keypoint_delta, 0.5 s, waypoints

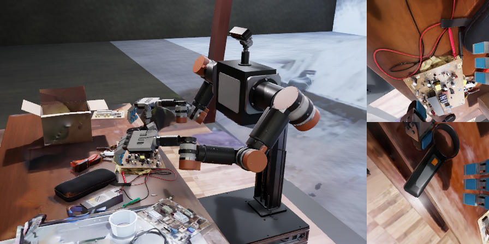R -261 780 2123, 0 100 0, 64 0 -77, 88, tips -100 -49 145, -130 -155 145, -102 -173 142, -73 -186 139. L -178 705 1541, 21 87 46, -93 32 -19, 124, tips -103 41 146, -145 186 137, -116 205 135, -85 217 135. Base. Head 0 40. Camera 838, 0 34 94, 100 0 0

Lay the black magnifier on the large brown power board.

R504532501497499503503500496t500500500i500501500m500501500r500500500 L500500500500500500500500500t500500500i500500500r500500500 B500500500
